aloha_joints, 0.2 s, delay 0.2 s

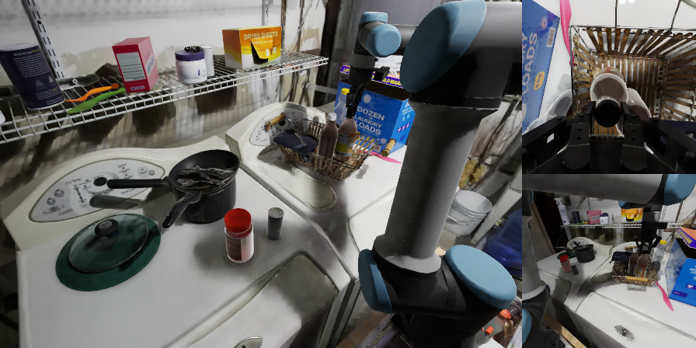R joints -220 -76 82 -96 -90 120, 538 -282 199, 0 0 -100, -34 94 1, 29. Camera 16 514 561, 65 -49 -59, -59 -81 2
[-3.847, -1.320, 1.439, -1.682, -1.570, 2.090, 0.34]

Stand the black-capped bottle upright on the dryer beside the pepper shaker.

[-3.854, -1.460, 1.358, -1.469, -1.573, 2.070, 0.00]
